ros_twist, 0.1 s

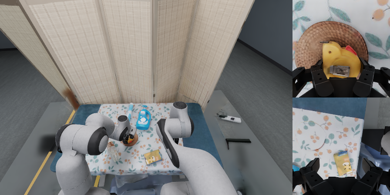R 322 -243 301, -3 -1 -100, -100 -3 3, 85. L 457 107 31, 0 0 -100, -95 33 0, 61. Camera -87 -68 1110, 71 0 -71, -3 -100 -3

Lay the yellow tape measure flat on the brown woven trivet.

right_twist: {linear: {x: 0.000, y: 0.000, z: 0.000}, angular: {x: 0.00, y: 0.00, z: 0.00}}
right_gripper: {position: 0.085}
left_twist: {linear: {x: -0.003, y: 0.000, z: 0.003}, angular: {x: 0.00, y: 0.00, z: 0.00}}
left_gripper: {position: 0.028}
